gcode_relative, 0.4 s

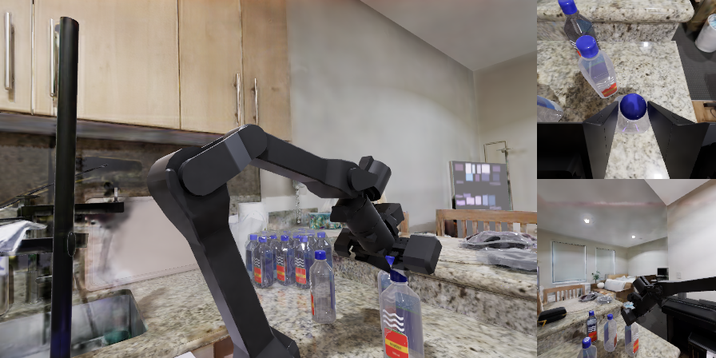R 335 14 181, 68 1 -73, 1 -100 0, 33. Camera -161 -269 344, 57 82 5, 82 -57 -4

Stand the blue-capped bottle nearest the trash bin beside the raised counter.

G91 G1 X1.8 Y0.3 Z-1.3 A0.0 B0.1 C0.0 S19.0
